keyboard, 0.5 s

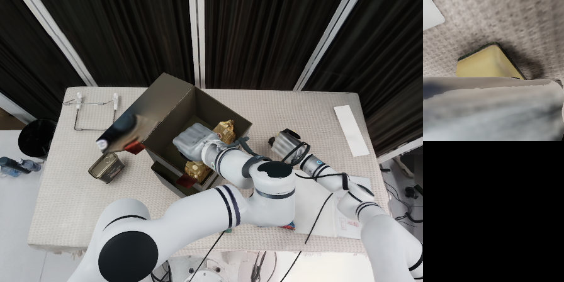R 300 841 329, 36 88 32, -86 18 48, 102, tips -25 72 134, -32 160 136, -31 81 79, -47 80 71, -69 77 75. L 6 619 219, 38 92 8, -63 20 75, 41, tips 8 94 118, 25 128 144, 27 77 83, 41 81 70, 58 76 64. Camera 861, 2 93 37, 100 -2 0

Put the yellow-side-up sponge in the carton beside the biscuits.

R> d1 x67 thumb 2 13 -8 index -2 -15 3 L> z20 thumb 1 -4 5 index 0 3 0
